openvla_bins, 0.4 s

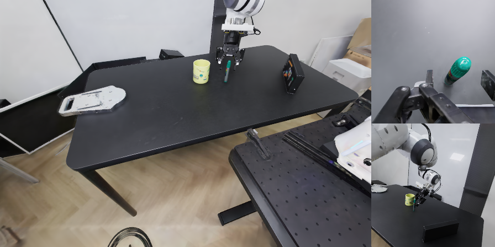R 216 -282 780, -9 98 19, -98 -12 13, 66. Camera 457, -2 -68 -73

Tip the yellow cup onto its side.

128 128 128 128 128 128 190
